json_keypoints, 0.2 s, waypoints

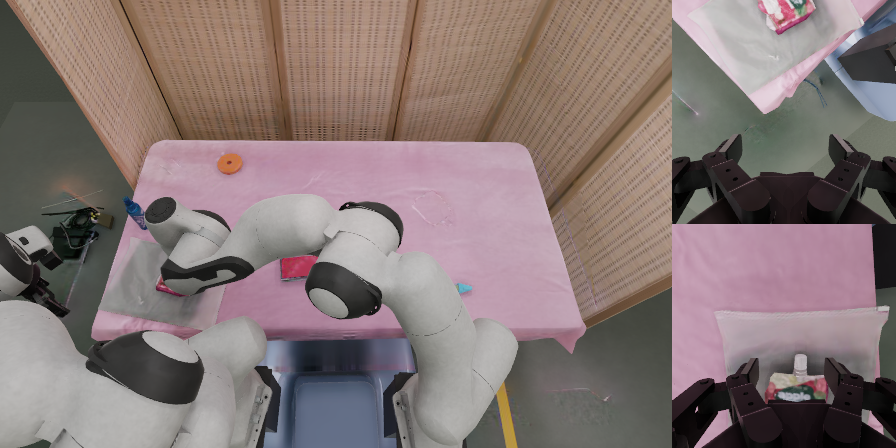R 292 380 94, 0 1 -100, -99 13 0, 63. L 132 616 291, 0 0 -100, -65 -76 0, 85. Camera -147 2 1131, 51 1 -86, 4 -100 2
{"right": {"points": [291.8, 379.3, 214.1, 333.1, 374.9, 94.3, 251.3, 385.7, 94.0]}, "left": {"points": [132.4, 616.0, 410.6, 98.4, 576.2, 290.6, 166.0, 656.1, 290.6]}}

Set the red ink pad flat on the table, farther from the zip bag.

{"right": {"points": [302.2, 323.5, 216.2, 354.1, 319.0, 96.1, 249.8, 327.4, 96.3]}, "left": {"points": [132.5, 616.1, 410.6, 98.4, 576.2, 290.6, 166.1, 656.3, 290.6]}}
